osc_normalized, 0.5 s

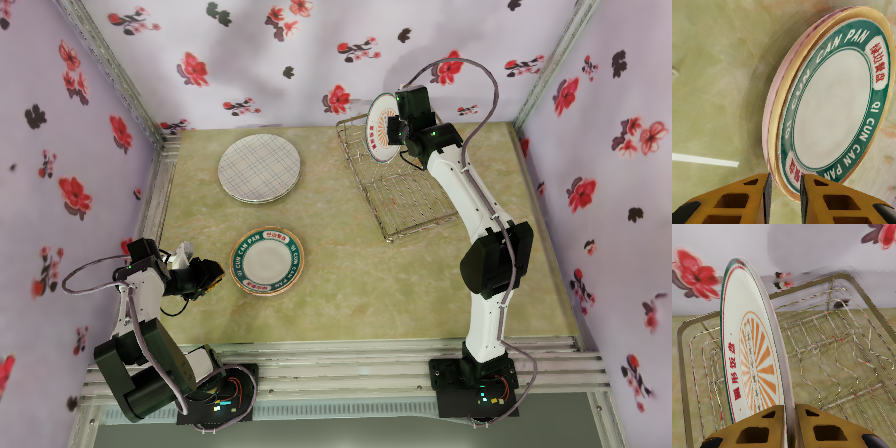R 543 -162 261, 78 0 -63, -1 -100 -1, 4. L 233 303 81, 38 -52 -76, 43 -63 65, 15. Camera -109 6 982, 47 0 -88, -2 -100 -2

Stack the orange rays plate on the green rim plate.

[-0.195, 0.045, 0.056, 0.283, 0.009, -0.081, 1.00, 0.048, -0.087, 0.352, -0.025, -0.044, 0.050, 0.67]
